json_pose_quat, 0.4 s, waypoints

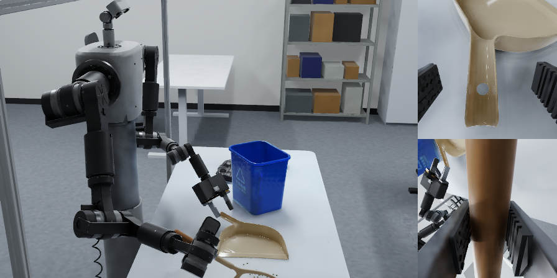R 400 -557 202, -20 78 -59, -42 -61 -67, 24. L 449 -105 79, 53 -39 -75, -60 -80 -1, 74. Camera 563 -1774 991, -10 93 -34, 99 10 0
{"right": {"position": [0.400, -0.557, 0.202], "rotation": [0.413, -0.878, 0.152, 0.187], "gripper": 0.024}, "left": {"position": [0.449, -0.105, 0.079], "rotation": [0.108, 0.886, -0.300, 0.336], "gripper": 0.074}}

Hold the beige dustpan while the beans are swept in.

{"right": {"rotation": [0.413, -0.878, 0.153, 0.188], "gripper": 0.000}, "left": {"position": [0.451, -0.102, 0.046], "rotation": [0.103, 0.891, -0.298, 0.327], "gripper": 0.065}}
